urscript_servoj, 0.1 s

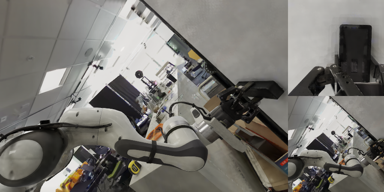R joints 3 33 -11 -114 -130 118 68, 712 -253 95, 65 -76 0, 0 0 -100, 49. Camera 294 -439 383, 55 83 -7, 52 -41 -75
servoj([0.0462, 0.5813, -0.1979, -1.9938, -2.2723, 2.0561, 1.1905])
rq_move(113)

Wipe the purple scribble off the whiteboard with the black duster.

servoj([0.0352, 0.6702, -0.1954, -1.9304, -2.2849, 2.0468, 1.2217])
rq_move(230)
